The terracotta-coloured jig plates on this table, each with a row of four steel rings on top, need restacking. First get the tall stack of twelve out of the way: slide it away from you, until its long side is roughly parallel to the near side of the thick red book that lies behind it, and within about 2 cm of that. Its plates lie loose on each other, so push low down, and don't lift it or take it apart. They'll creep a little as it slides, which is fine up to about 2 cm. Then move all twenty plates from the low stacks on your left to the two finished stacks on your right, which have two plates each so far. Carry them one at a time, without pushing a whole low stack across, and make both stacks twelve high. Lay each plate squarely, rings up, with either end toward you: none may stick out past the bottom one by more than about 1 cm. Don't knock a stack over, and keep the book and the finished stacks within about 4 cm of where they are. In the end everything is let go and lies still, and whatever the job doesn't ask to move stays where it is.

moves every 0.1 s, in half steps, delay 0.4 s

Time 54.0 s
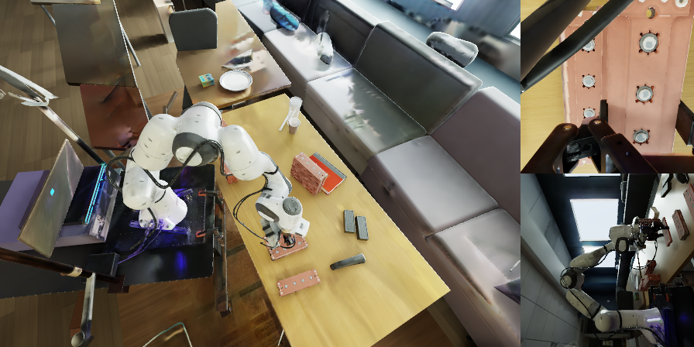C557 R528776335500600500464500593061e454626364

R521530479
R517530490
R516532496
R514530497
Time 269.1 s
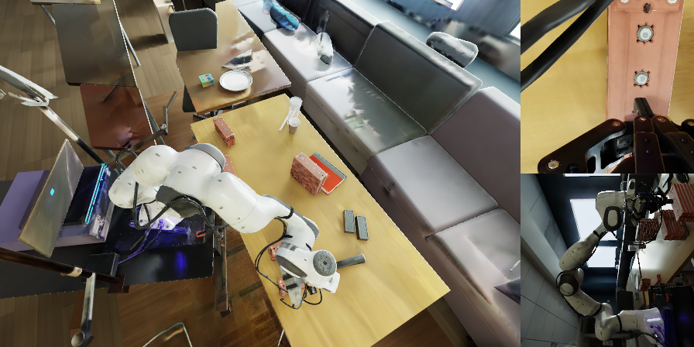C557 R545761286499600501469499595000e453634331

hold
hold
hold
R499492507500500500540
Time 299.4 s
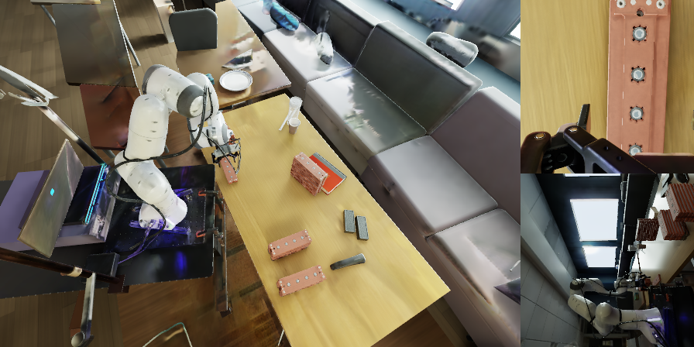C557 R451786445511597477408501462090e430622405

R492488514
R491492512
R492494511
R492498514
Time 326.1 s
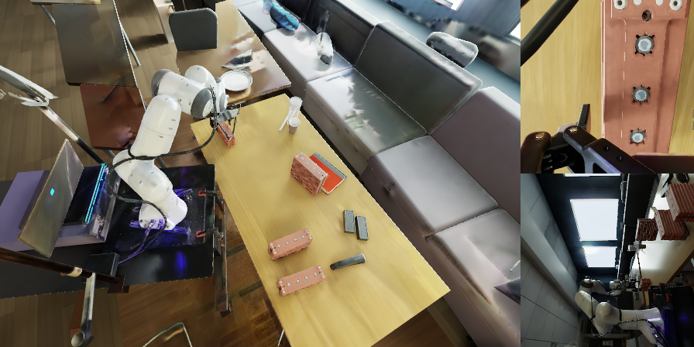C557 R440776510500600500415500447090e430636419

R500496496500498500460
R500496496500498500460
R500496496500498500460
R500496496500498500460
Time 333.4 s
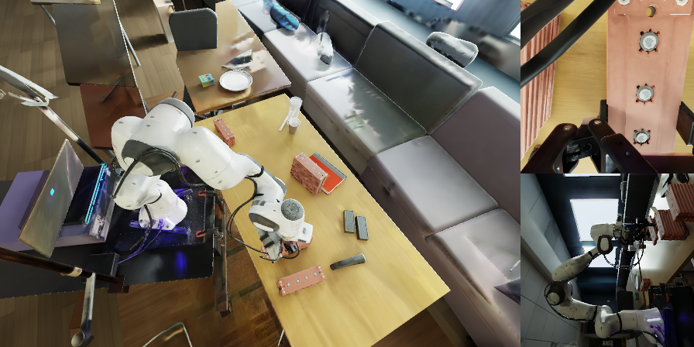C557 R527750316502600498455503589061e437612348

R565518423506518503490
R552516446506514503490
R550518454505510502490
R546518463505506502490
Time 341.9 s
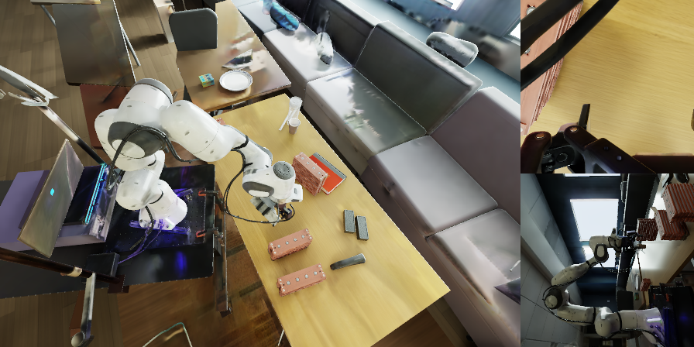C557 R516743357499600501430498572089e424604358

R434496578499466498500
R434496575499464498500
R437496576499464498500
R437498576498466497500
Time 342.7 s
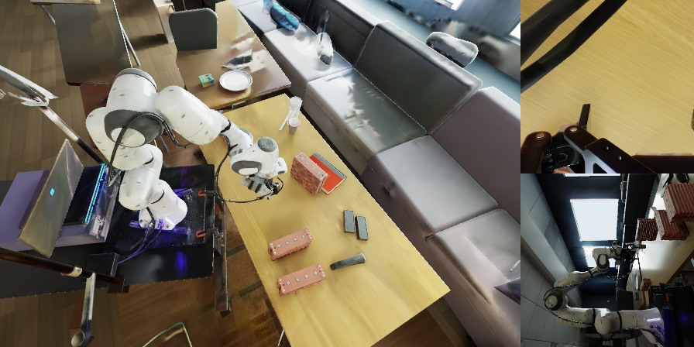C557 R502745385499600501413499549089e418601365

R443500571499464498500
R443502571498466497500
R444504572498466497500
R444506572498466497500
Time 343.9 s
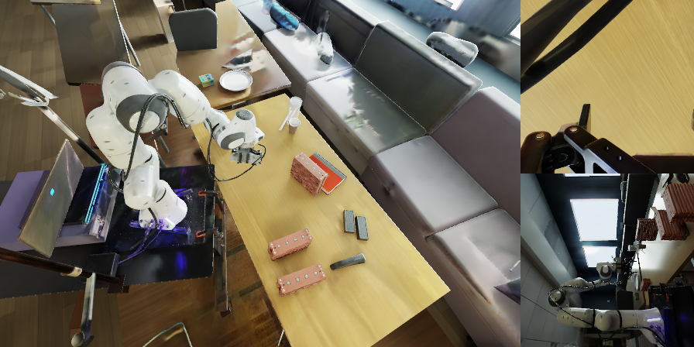C557 R481749425499600501400499506089e415602374

R460518584497472499500
R460518584497474499500
R462518583498474501500
R462518583498474501500
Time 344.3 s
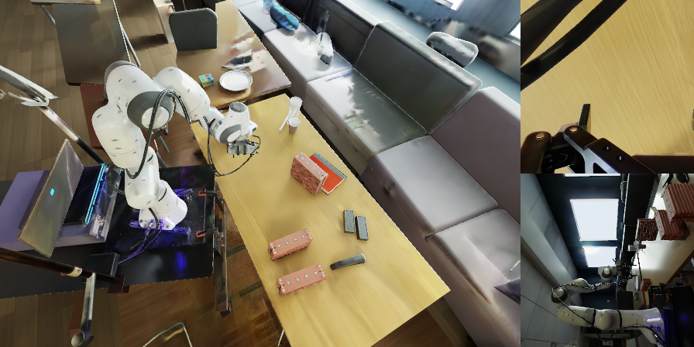C557 R474751438500600501400500492089e418603377

R461520581498476501500
R461520581497476499500
R459520582497476499500
R459520582496476500500
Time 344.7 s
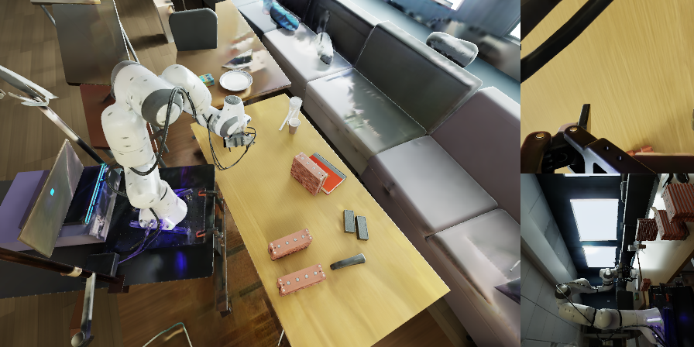C557 R468753451500600501402500480089e422606382

R461518581496478500500
R461518579496478500500
R461518579494480501500
R461520579494480501500
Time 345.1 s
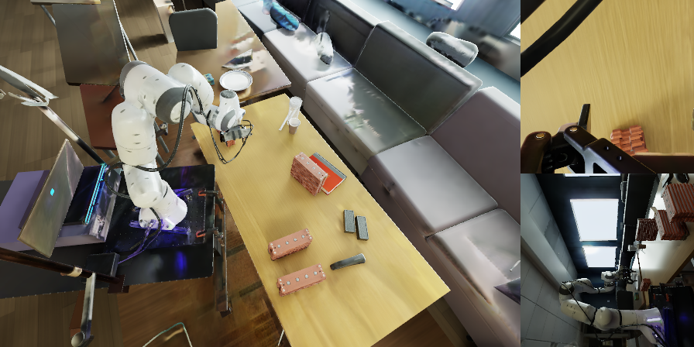C557 R462756465500600502405501469089e425610388

R462520580493480499500
R462520580495482498500
R462522580495482498500
R465522581495484498500
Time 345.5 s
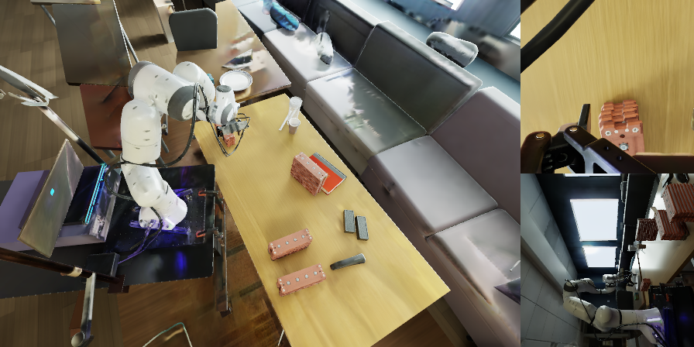C557 R455759478499600502409501459089e428614395

R469522579495486498500
R472522573495488498500
R482518554495490498500
R488516544494492497500
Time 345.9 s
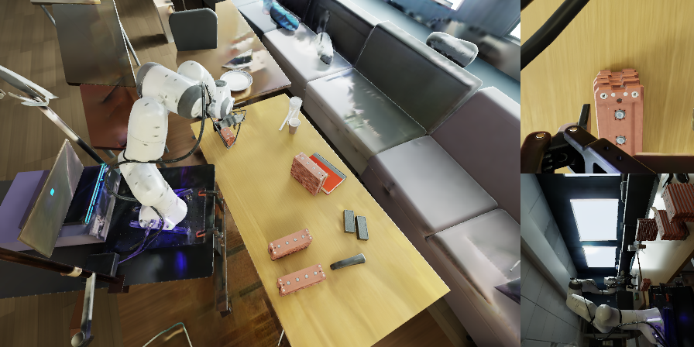C557 R448762491499600503412500452089e430620403

R493512536494496497500e491524533
R494510531494496497500
R494508526494498497500
R491504521494498497500
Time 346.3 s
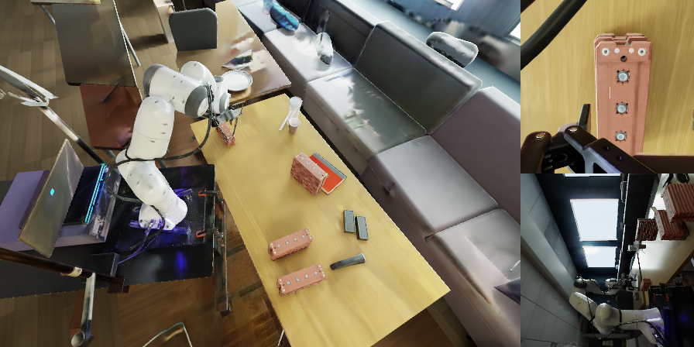C557 R443765502498600503415500448089e430625409

R494504515
R495504512
R496504509
R498504508
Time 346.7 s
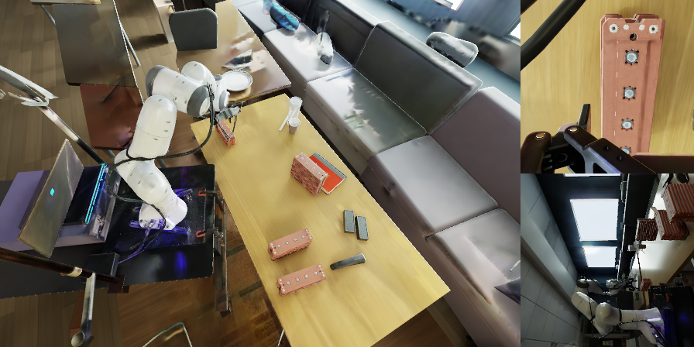C557 R442767507499600502415500447089e430629413

R499502507
R501500502
hold
R503496494
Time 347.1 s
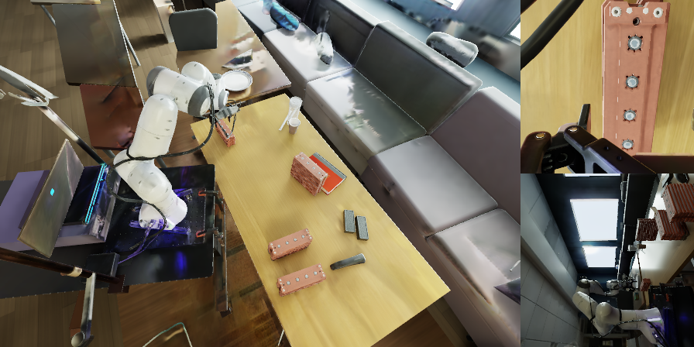C557 R440768510499600502415500448089e429631415

R502496492
R502496492
R503494494
R502496495
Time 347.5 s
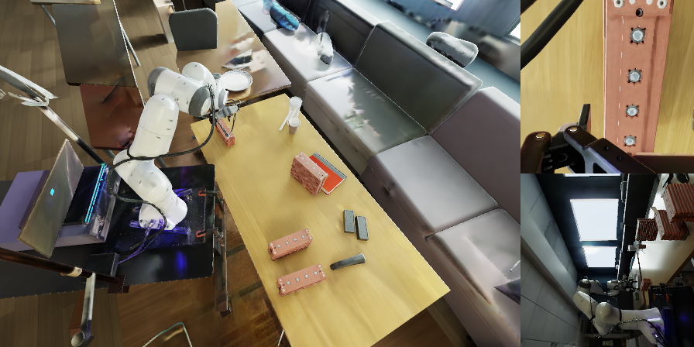C557 R440769511499600502415500448089e429632416

R503496496
R503496496
R503496496
R501496497
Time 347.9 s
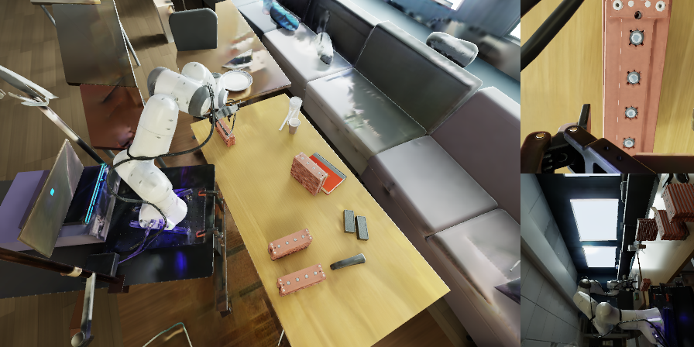C557 R440768511499600500415499447089e429632417

R501496497
R501496497
R501496497
R499496498
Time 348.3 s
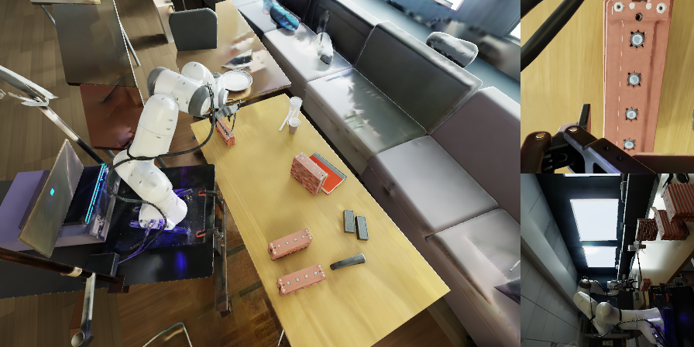C557 R440768511500600499415500447089e429632417

R498498497
hold
R498500497
R498502497
R498502497
R498500497
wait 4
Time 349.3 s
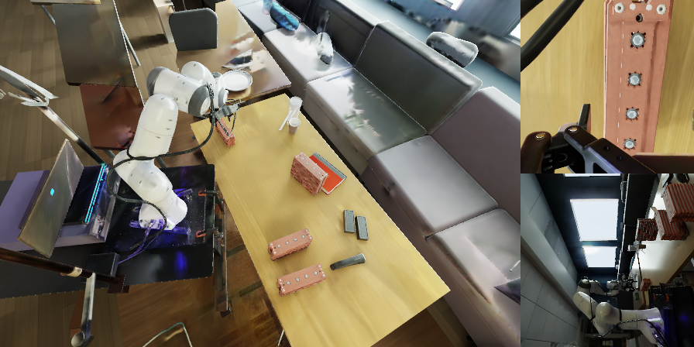C557 R440768510500600499415500447089e429632417

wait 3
R499520503
R498540505503502501500
R499558507
R499576514
R498570517
R497558520
R500538525
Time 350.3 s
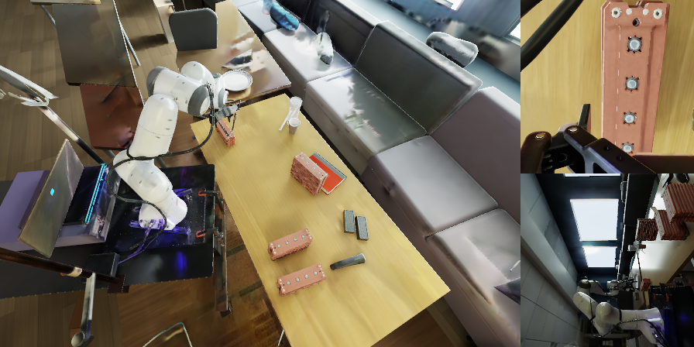C557 R440769509500600499415500447089e429632417

R503524526
R504516528
R503514526
R502516524
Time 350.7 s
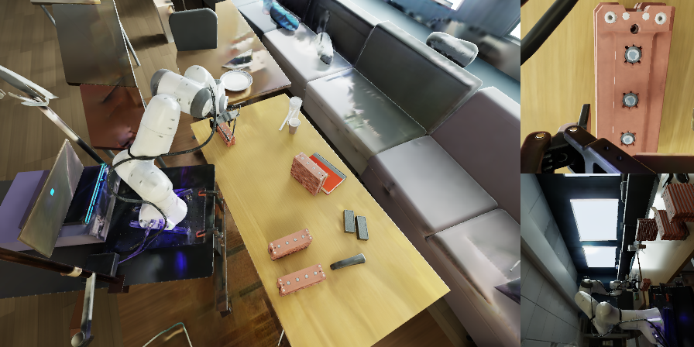C557 R440777508500600498415499448089e430635419

R502516524
R502516520503500501460
R502512515503502501460
R502508508500502500460
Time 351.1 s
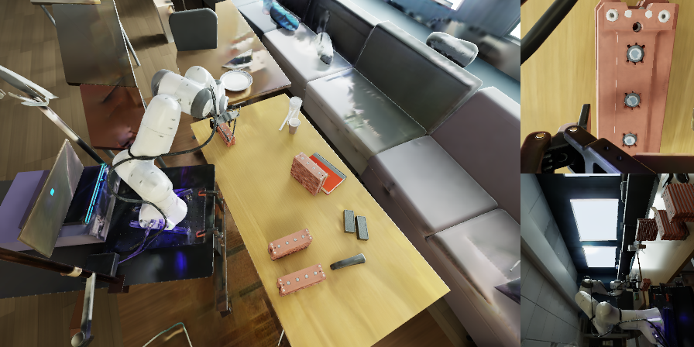C557 R440777508500600499415499448089e430636420

R502502503500500500460
R500498500500500500460
R499496498500500500460
R499496498500500500460
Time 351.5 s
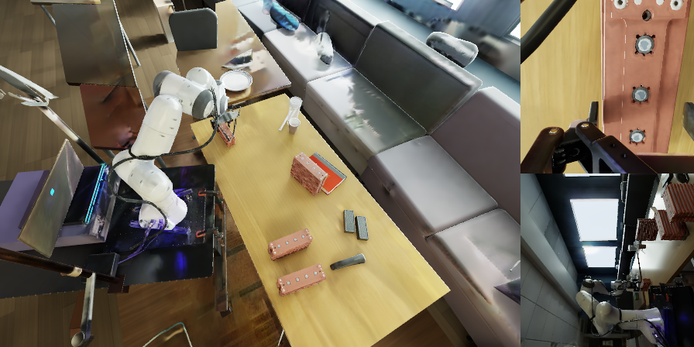C557 R440780511500600500415500448066e430638421

R499496498500500500460
R499496498
R499496498
R499496498
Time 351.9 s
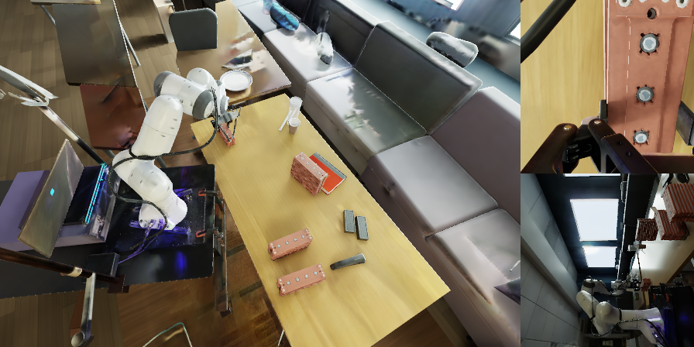C557 R440780511500600500415500448061e430639421

R499496498
R499480498
R501464497
R511448475
R521436452
R528436423497502502490
R534440401497504502490
R536448391497506504490
R532454388497510504490
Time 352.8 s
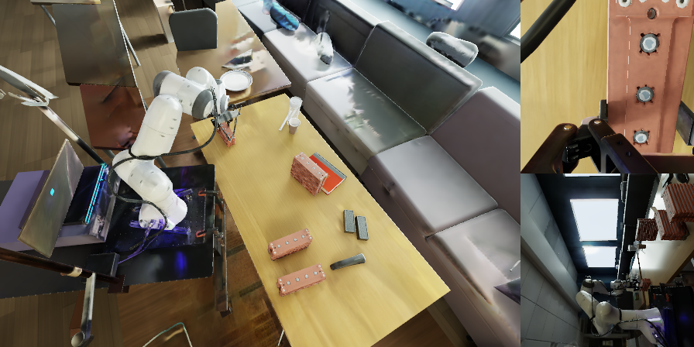C557 R442776512501600501414502448061e430636419

R529458392500512504490
R526460394501514506490
R525462397503516505490
R525462397502516503490
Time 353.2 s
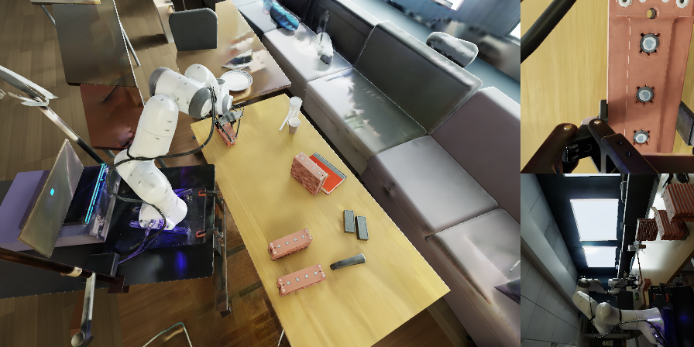C557 R450771500502600500412502453061e431629412

R525464397502518503490
R528464398502518503490
R529464399502520503490
R530466398501522502490
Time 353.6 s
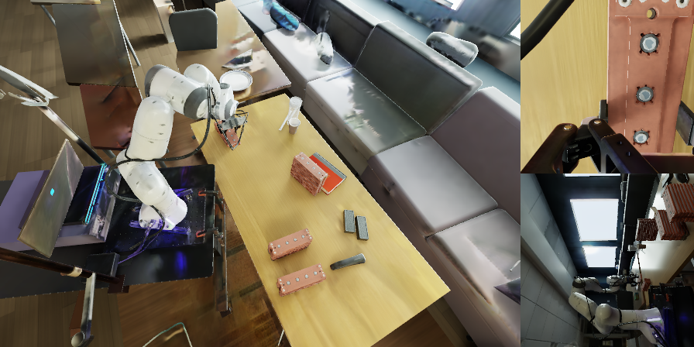C557 R456767486501600499408501461061e432622404

R533466399501522502490
R531468400503524501490
R533470399503526501490
R533470399503526501490
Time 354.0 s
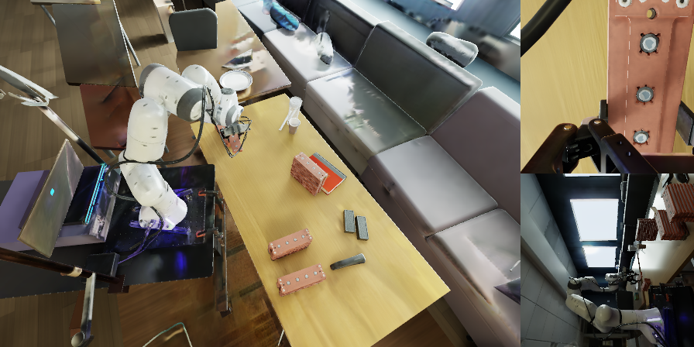C557 R462765473500600499404500472061e431617397

R534470401503526501490
R532470402503526501490
R532472402503528501490
R533472404503528501490
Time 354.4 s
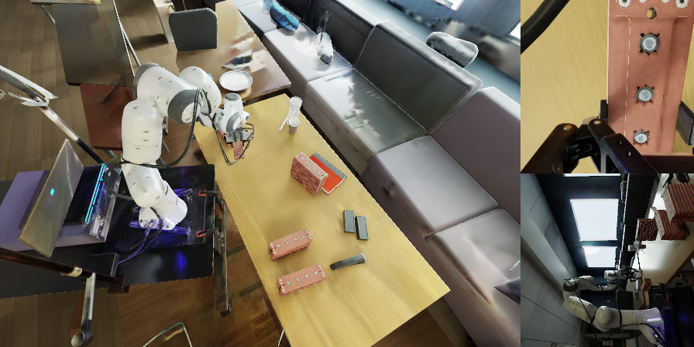C557 R469762460500600499401500486061e430613390

R533474404503528501490
R533474404502528499490
R533476404502528499490
R533476404502528499490
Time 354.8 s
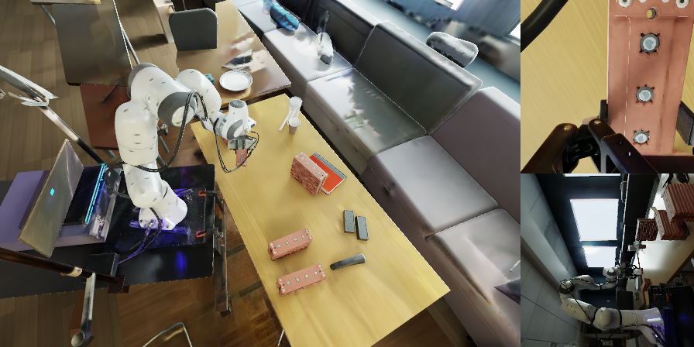C557 R475760446500600499400500502061e428609384

R533476406504530500490
R534476408504530500490
R533478406504530500490
R534478405502530499490
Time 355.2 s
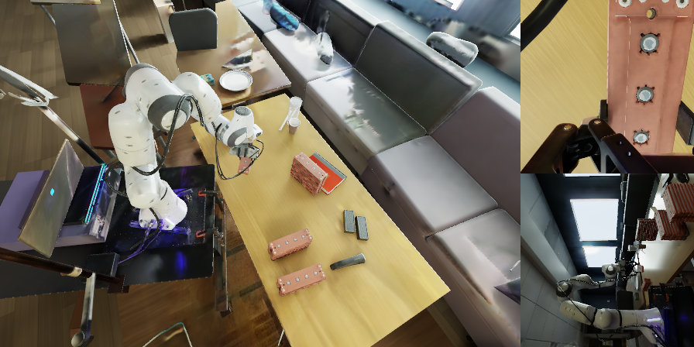C557 R482759433500600499402500518061e426607379

R534480408502528499490
R534480408502530499490
R532480409503530501490
R531480412503532501490
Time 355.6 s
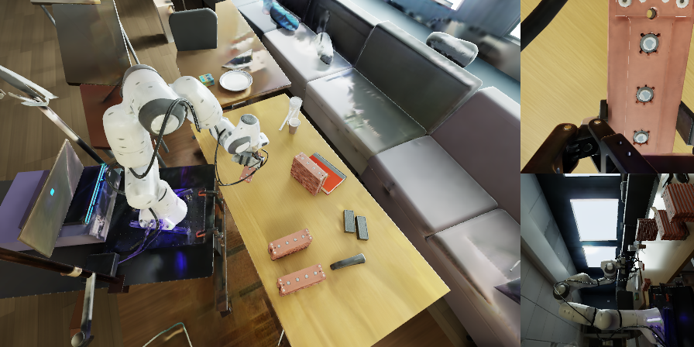C557 R489757419500600499406500534061e425606375

R530482410503532501490
R530482410503532501490
R531482412501532502490
R532482414501532502490
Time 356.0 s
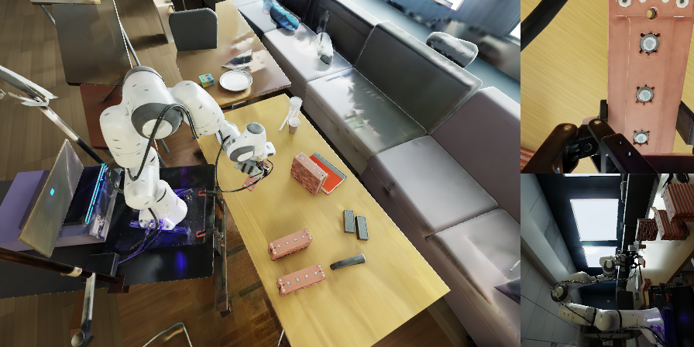C557 R496756406500600499413501549061e425605371

R536482416501532502490
R537482418502532503490
R537484418502530503490
R538486417503530505490
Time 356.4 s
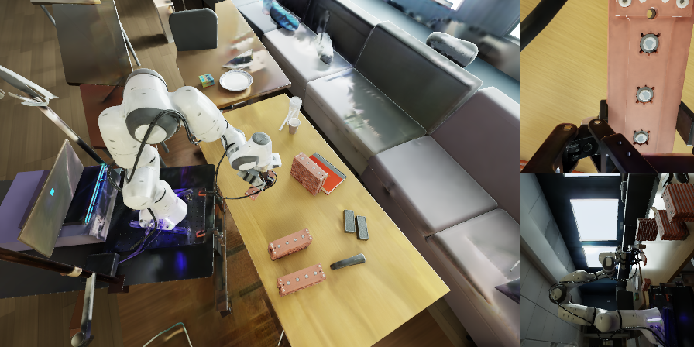C557 R502755392501600499421502562061e426605368

R538490417503530505490
R538494417503530505490
R541498418503528505490
R540500420503528505490
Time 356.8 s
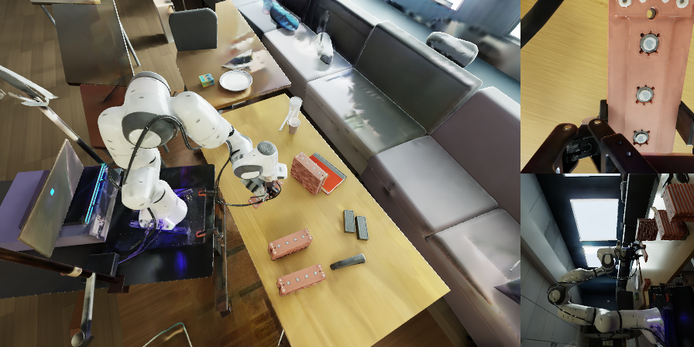C557 R509753379502600499432503573061e426605365

R542502419504526507490
R542504419504526507490
R545504420506524506490
R545506420505522504490
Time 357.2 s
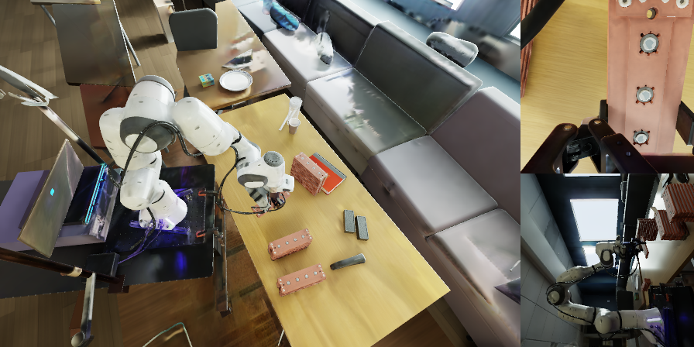C557 R515751365503600498443503582061e428606362

R545508420505520504490
R545508420506518506490
R545510420506516506490
R543512421506514506490
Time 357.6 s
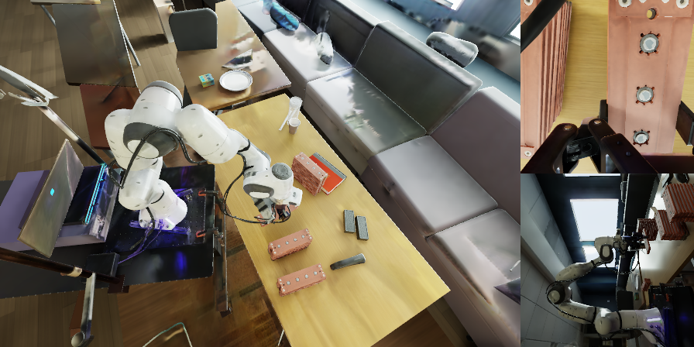C557 R521751352503600498453503588061e432608359

R533512445506508506490
R528514452506504506490
R526514460506500506490
R525514463506498503490
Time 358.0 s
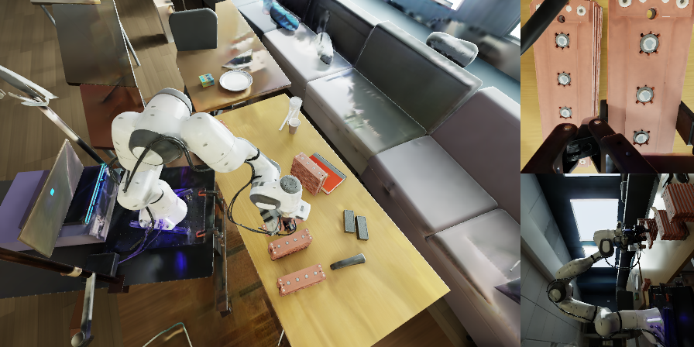C557 R528752339502600498463503593061e437611356

R519512469506498503490
R515512473507498505490
R511512478507498505490
R510512481507496505490
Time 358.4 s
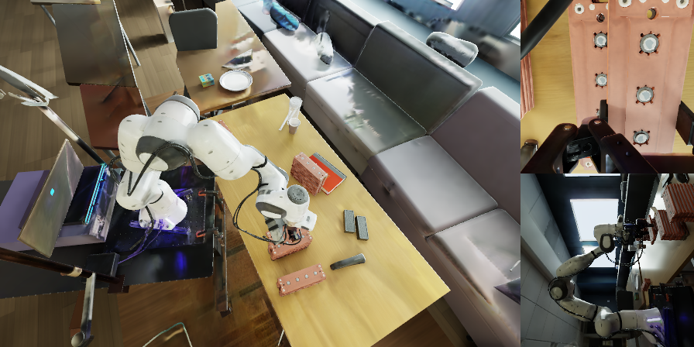C557 R532753332502600497466503594061e441614353

R509512483506496503490
R507512487506496503490
R504514491506496503490
R502516492506496503490
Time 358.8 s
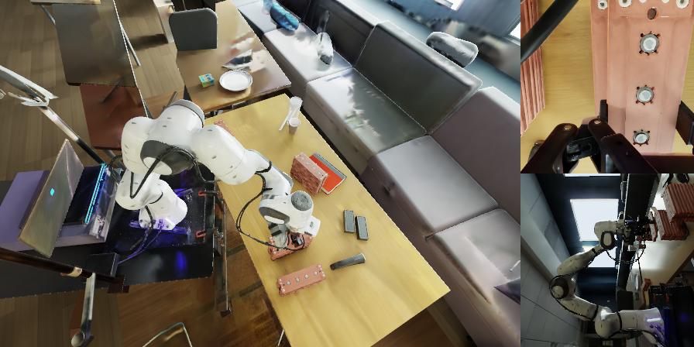C557 R534754327502600497466503594061e443616352

R503516494506498503490
R502512495506498503490
R503508496506498503490
R501506497506496503490
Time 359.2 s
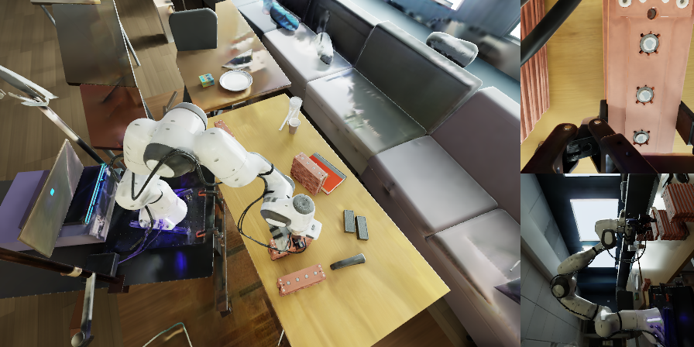C557 R535756326502600497466503594061e445617351

R500504500506496503490
R500504500506496503490
R497504499506498503490
R497502499505498502490
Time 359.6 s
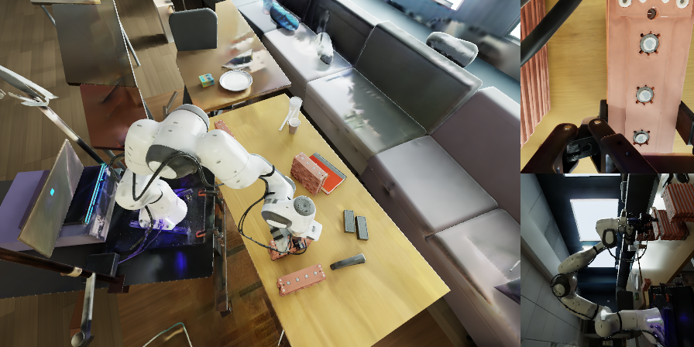C557 R536757325501600497466503594061e446618351

hold
hold
R500500504
R501500506
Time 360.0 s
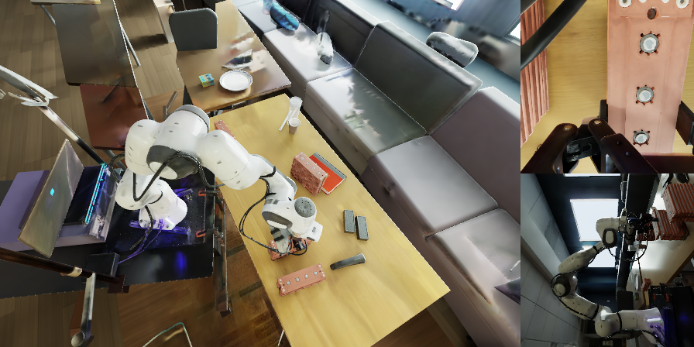C557 R536757325500600499465501594061e446618351

R500500504
hold
hold
hold
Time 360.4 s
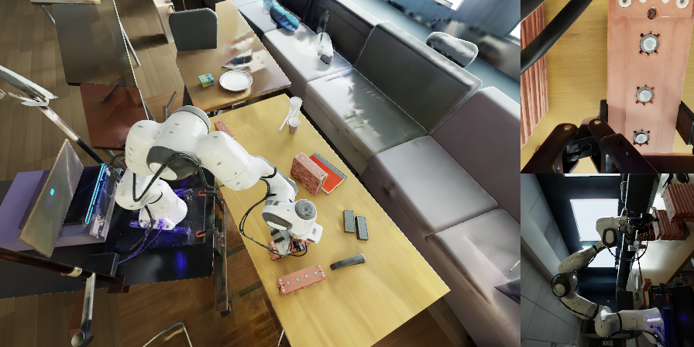C557 R535757325500600500464500593061e446619350

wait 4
R500508500
R500516500501500502490
R500520500
R503520501
R506514499
R508508498
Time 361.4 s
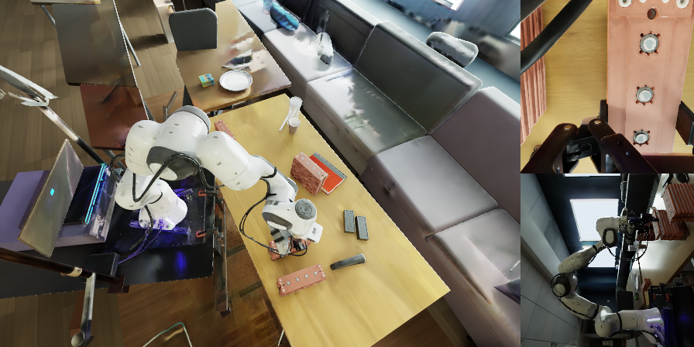C557 R535758325500600500464500593061e446619350

R508504498501500497514
R508504498501500497512
R508504498499498498512
R508504498499498498505
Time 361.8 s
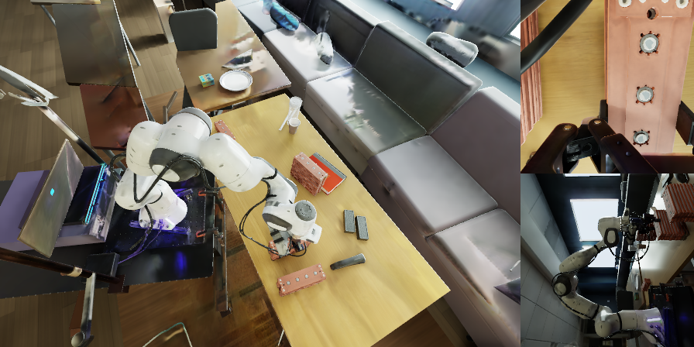C557 R535760325499600501465499594061e447620350

R503506498
R500508500
R499506498
hold
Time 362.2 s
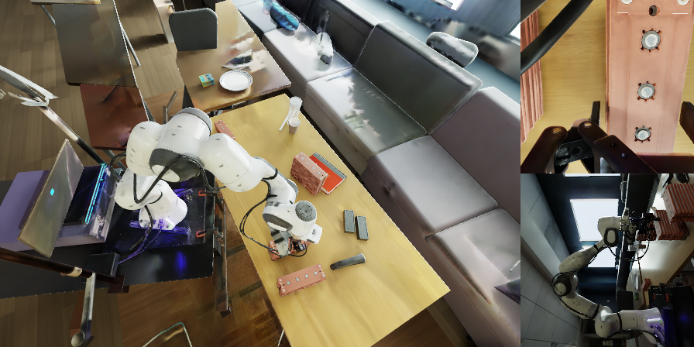C557 R536760325499600501465499594073e447620350

hold
hold
hold
R497484504500500500516
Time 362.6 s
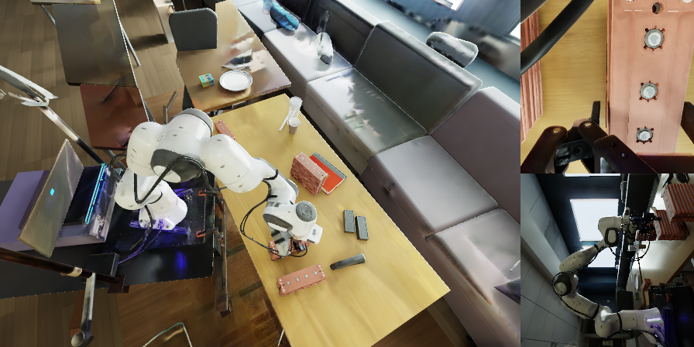C557 R536761325499600501464499593073e448620350

R495472507500500500516
R485452527500500500514
R472436548500500500505
R455436571501496502500
